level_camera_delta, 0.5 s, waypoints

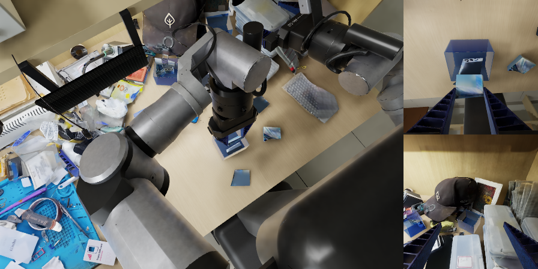R 173 518 471, -64 26 72, 75 -1 67, 103. L 89 629 162, 12 97 -23, 89 0 46, 47. Camera 732, 0 96 27, 100 0 0

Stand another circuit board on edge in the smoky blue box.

L501550501500500500488
